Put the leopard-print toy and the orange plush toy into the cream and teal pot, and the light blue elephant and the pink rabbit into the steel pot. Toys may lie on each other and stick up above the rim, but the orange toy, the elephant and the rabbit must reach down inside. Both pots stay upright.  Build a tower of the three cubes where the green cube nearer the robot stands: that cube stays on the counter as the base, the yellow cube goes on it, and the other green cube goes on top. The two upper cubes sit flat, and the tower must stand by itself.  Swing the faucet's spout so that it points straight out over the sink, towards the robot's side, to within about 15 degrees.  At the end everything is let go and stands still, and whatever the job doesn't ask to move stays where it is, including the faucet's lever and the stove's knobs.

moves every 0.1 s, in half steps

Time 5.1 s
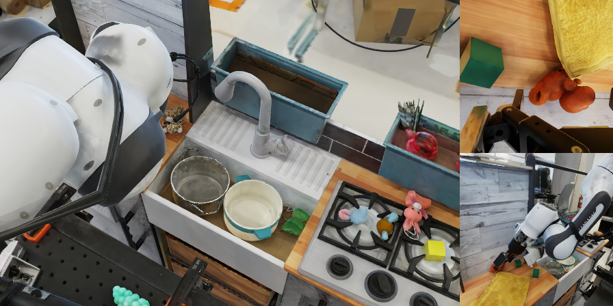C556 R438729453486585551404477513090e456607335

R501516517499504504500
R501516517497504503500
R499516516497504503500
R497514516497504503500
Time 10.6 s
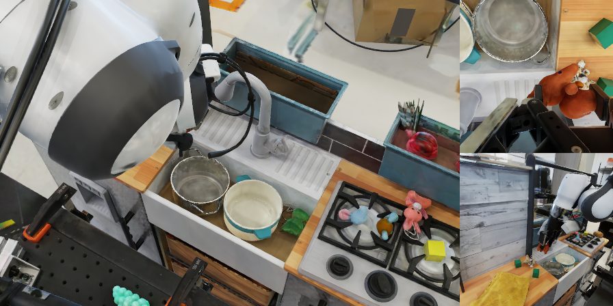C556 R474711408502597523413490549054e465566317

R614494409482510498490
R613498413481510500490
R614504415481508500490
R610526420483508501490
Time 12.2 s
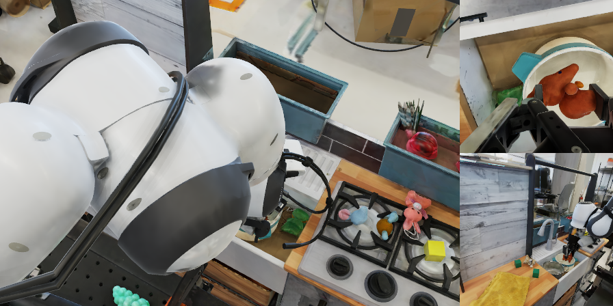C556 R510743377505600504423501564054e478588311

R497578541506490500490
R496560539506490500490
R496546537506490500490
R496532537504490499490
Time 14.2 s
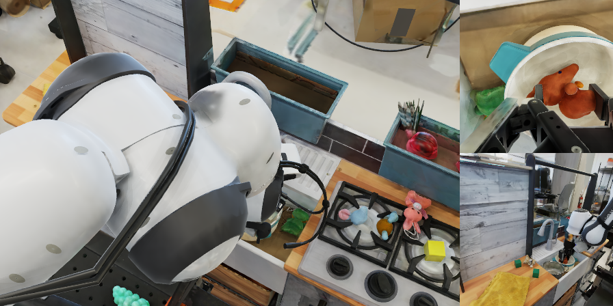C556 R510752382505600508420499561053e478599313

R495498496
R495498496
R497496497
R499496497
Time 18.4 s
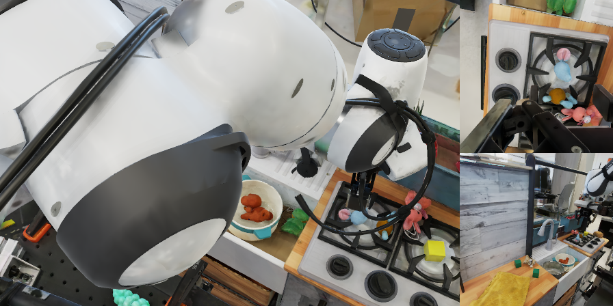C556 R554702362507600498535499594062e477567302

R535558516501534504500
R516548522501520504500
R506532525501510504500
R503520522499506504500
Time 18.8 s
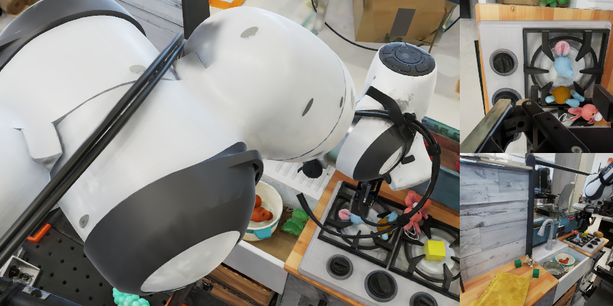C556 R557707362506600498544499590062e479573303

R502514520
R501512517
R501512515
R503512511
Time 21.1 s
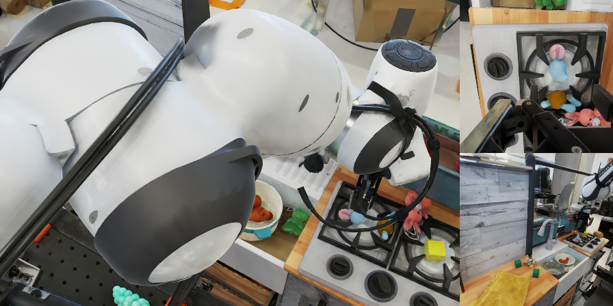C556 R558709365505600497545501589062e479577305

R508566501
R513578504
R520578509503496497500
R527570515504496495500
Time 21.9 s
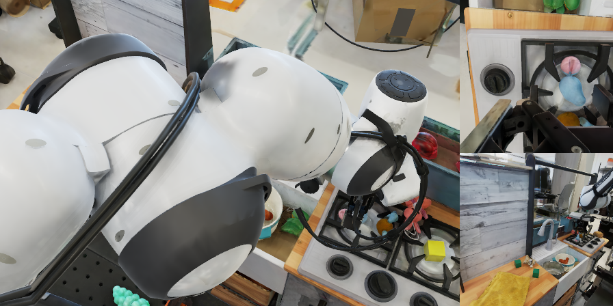C556 R556722363502600496543503590062e481586306

R527532513504500493500
R525532513504500493500
R526534511502500492500
R526534511502500492500
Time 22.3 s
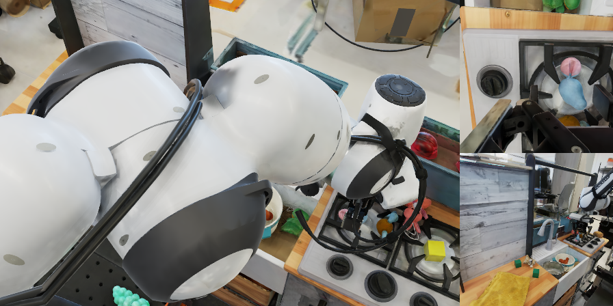C556 R556724363502600496543503590062e481588306

R526530511502500492500
R526526511502500492500
R524520510502500492500
R524518510502500492500
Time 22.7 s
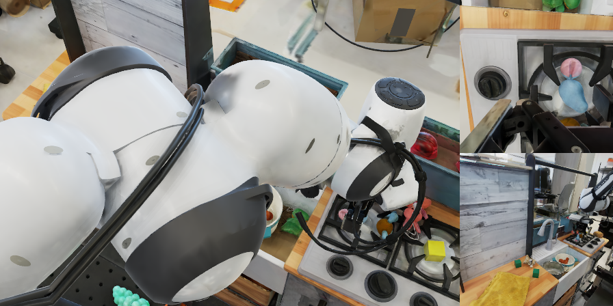C556 R557726363502600496543503590062e482589307

R524516510502500492460
R522518509502500492460
R519518506502498494460
R513514504501498496460
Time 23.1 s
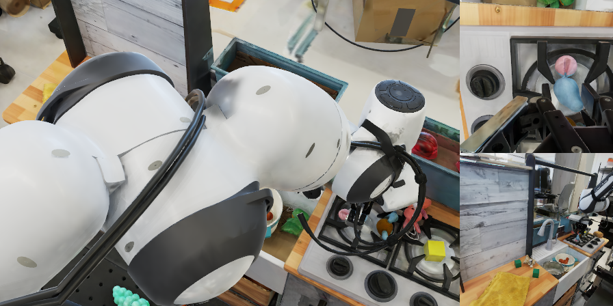C556 R558727365503600498543500590034e482591307

R510508501499498497461
R506502500499498497471
R503496499499498497480
R501496498498500499484
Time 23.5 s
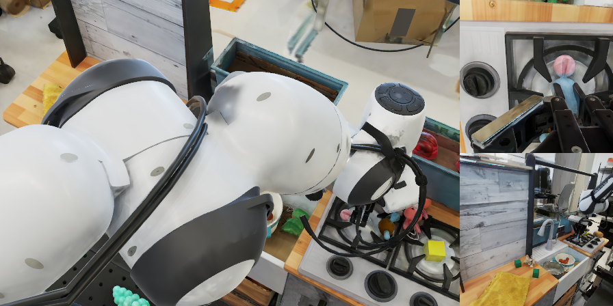C556 R560728365505600498543500590016e482593307

R498496499498500499484
R496496499498500499484
R496498499
R496498499
R497498497
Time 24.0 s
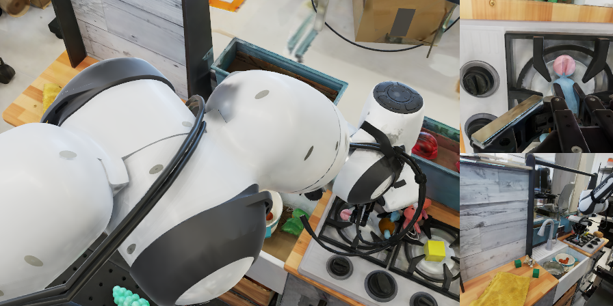C556 R560728365505600498542500591016e482593307

R497498497
R497496497
R497496497
R497498497
R497498497
R497496497
R496498499
R496496499
R496498499
R496498499
R496498499
R496496499
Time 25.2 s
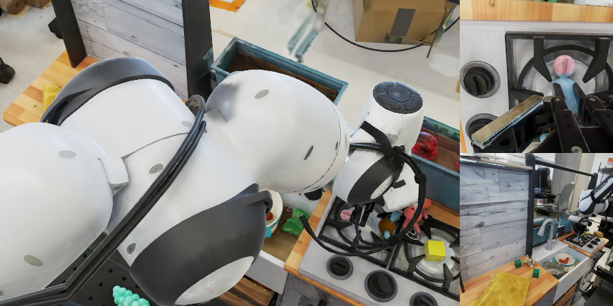C556 R560728365505600497543500590016e482593307

R496498499
hold
hold
hold
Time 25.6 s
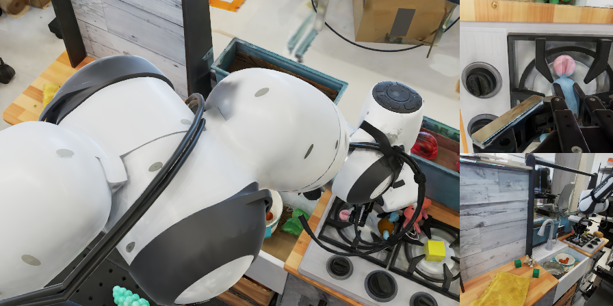C556 R559728365505600497543500590016e482592307

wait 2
R496474499501500503490
R490446499
R459414510506502508490
R427392522508504515490
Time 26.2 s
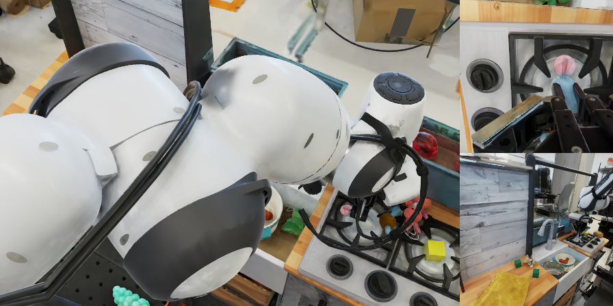C556 R558722366505600498543500590016e481587307

R379402540511504523490
R344422552512506527490
R321452557513506530490
R312474558513506530490
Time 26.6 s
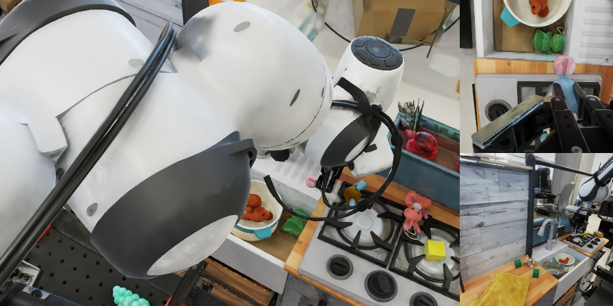C556 R538711374495600502544500590016e477573306

R316486560514506528490
R323492564515508524490
R331492566516508522490e473464510
R336490570516508522490
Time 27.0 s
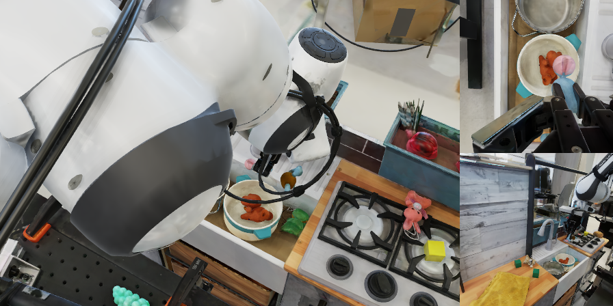C556 R510711383482598508546502589016e474567307

R339498573516508522490
R342506577516510522490
R359538570517510520490
R377566567517510520490
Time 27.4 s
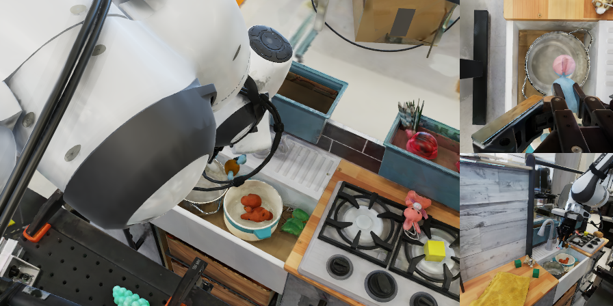C556 R485713392472595513547502588016e471567310

R421590554515510518490
R460606546515510518490
R492604537513510513490
R512596540512508508490
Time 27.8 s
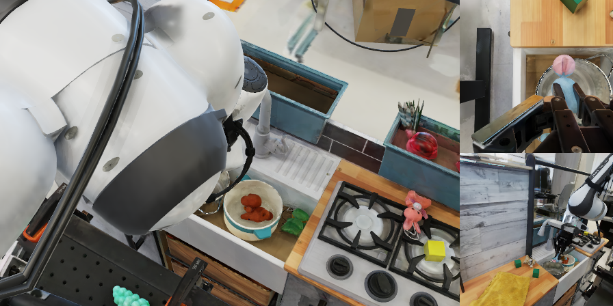C556 R474726393466593515548504587016e473576313

R522588543511506506490
R527584540511504504490
R527582538506504494490
R529582535501504485490
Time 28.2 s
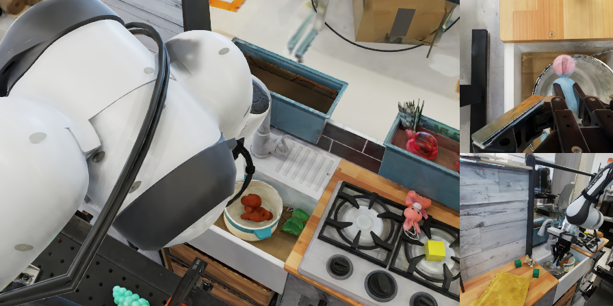C556 R475736394466593516550503587016e474585316

R527580532492502472490
R523576533485502463490e413544600
R520570534483502461490
R518564535483500461490
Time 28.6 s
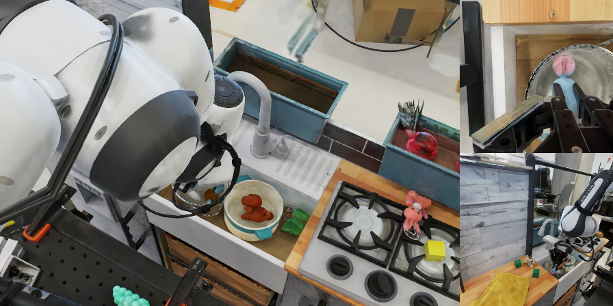C556 R476745393479597509550503587016e466588325

R517548533490502472490
R518536529497502482490
R522528524502502492490
R523524518
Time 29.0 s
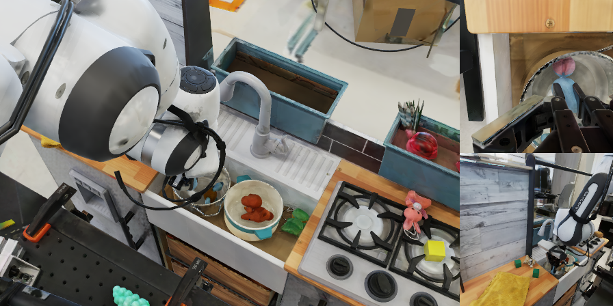C556 R476748395491600503550502587015e456589334

R523522518
R517522520
R510520520
R506514519
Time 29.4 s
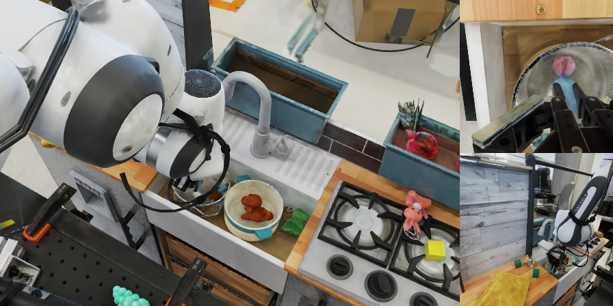C556 R478750395492600503551501586015e457591334

R501508517
R498500512
R498496508
R497494501
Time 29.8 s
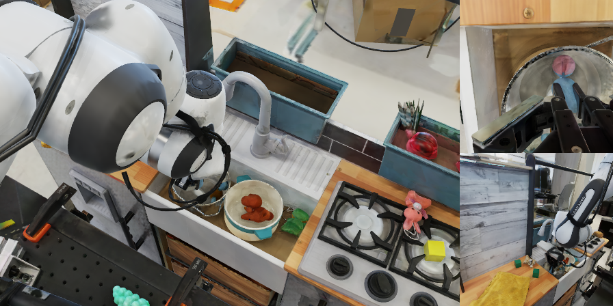C556 R479751398492600505551500586015e457594334

R499494497
R497496495
R497496495
R496496494
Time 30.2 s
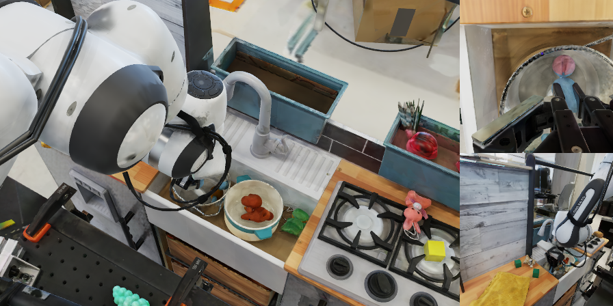C556 R479751398491599505550500586015e457594334

R495496496
R496496494
R497496495
R497496495
R497496495
R497496495
R499494497
R499494497
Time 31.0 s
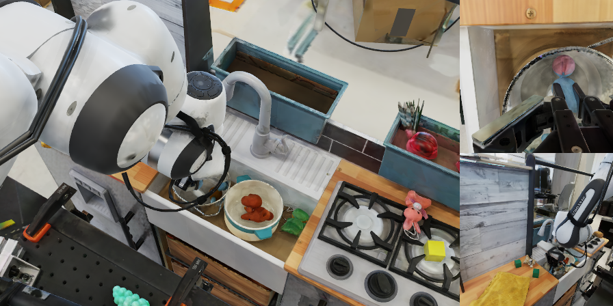C556 R478751398491599505551500586015e457594334

R501494498
R501494498
hold
hold
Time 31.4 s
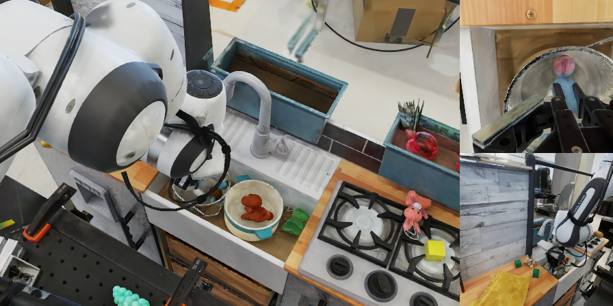C556 R478751397491599505551500586015e457593333

hold
hold
hold
R502502501500500500526
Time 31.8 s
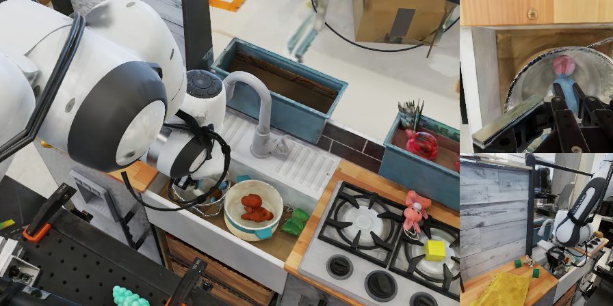C556 R478750397491599505551500586015e457593333

R502502501500500500526
R502502501500500500525
R502502501500500500516
R502502501500500500506
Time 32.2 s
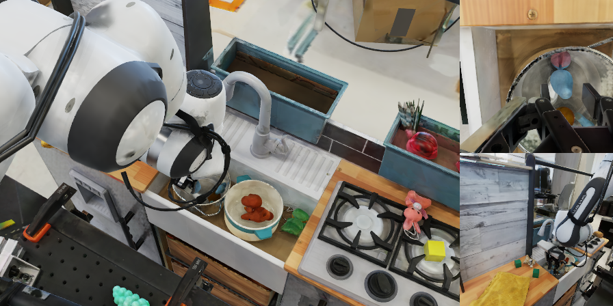C556 R478750397491599505551500586041e457592333

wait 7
R499478497
R496452494
R496406494501496498500
R494368492499494496500
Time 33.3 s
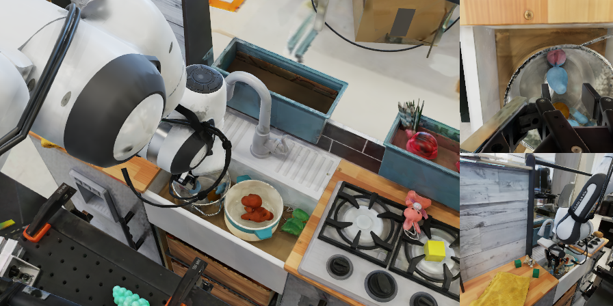C556 R479747398491599506550499586040e457590333

R488332492502482486500
R480312489503472478500
R453322501503464472537
R427340516502460467537
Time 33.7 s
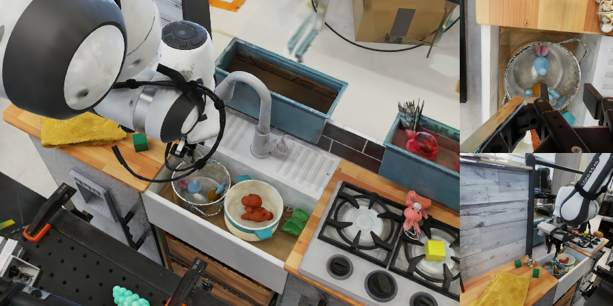C556 R478722401500600508538493592048e449569331

R410388557505458466534
R402428592507460465524
R426474610509464467515
R451508617508468469506
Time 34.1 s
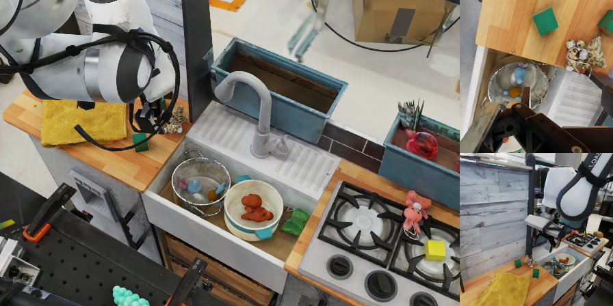C556 R463709413513599511516487598077e432561334

R488536595509474473500
R514558574507480477500
R522556547507488485500
R520544534506492489500
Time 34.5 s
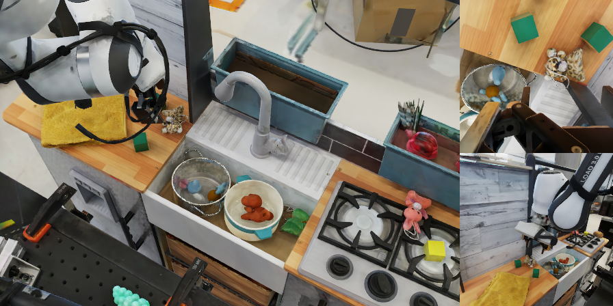C556 R462713421519597514506485599077e426566339

R512526527504496493500
R506512527506496496500
R500506525506496496500
R499508521506498496500
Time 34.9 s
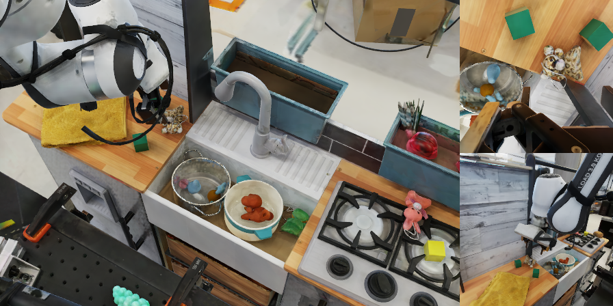C556 R464715423521597515504483599077e426569340

R499510516
R499510510
R498508506
hold
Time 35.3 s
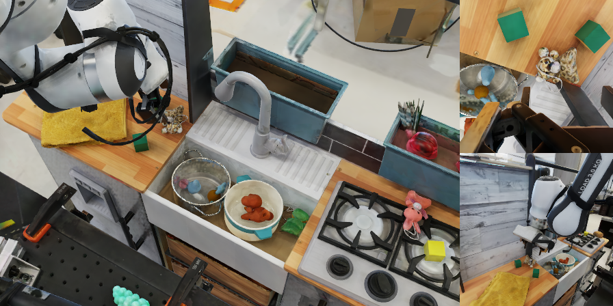C556 R464716424522596517504482598077e426571341

hold
R501496498
R501496498
R501496498
R499496497
R499496497
R499496497
R499496497
R499496497
R499496497
R499496497
R499496497
R499496497
R499498497
R499498496
R499498496
R499500496
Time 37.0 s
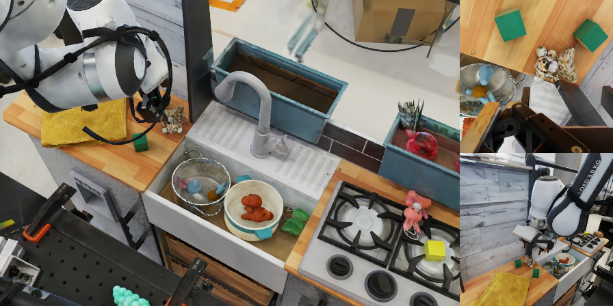C556 R464716425522596517504481598077e425572341

R502524501
R506548506499504502500
R510568509
R513580517
R515580524501506503500
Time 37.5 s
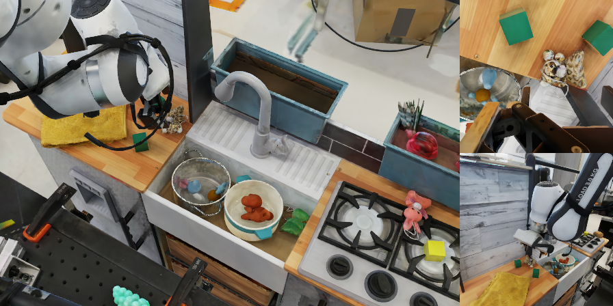C556 R465721424523596516505483598077e426575342

R516574528
R513564530
R510556528
R508548526
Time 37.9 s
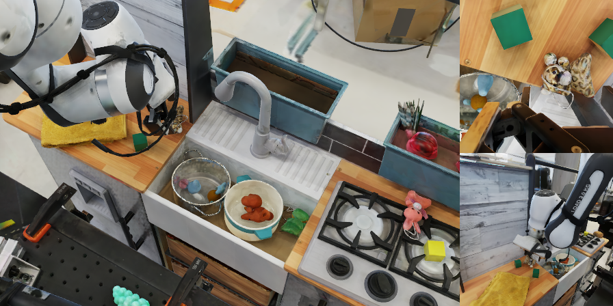C556 R466728425523596515506483598077e427581344

R506544525
R503538522
R504538520
R503538518
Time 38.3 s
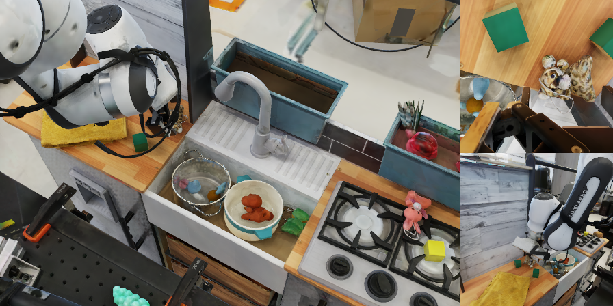C556 R467730426523596516506483598077e428584344

R503538518
R503534516
R501530515
R501526515
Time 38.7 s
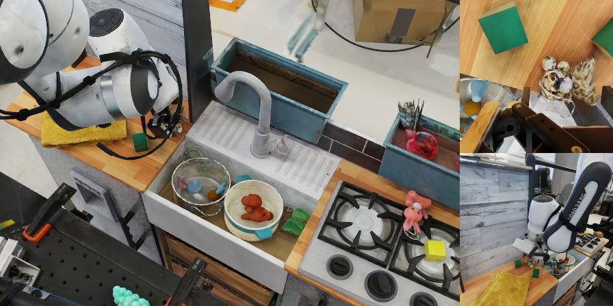C556 R467732426523596516506483598077e428586345

R499522515
R499522515503502503460
R501520511501502503460
R502516507501500503460
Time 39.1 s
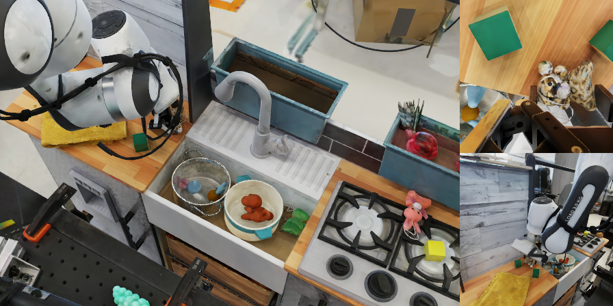C556 R467734428522596516508482598059e428588345

R501510504500500500460
R501502503500498500460
R499502497500498500460
R497502495498498499460
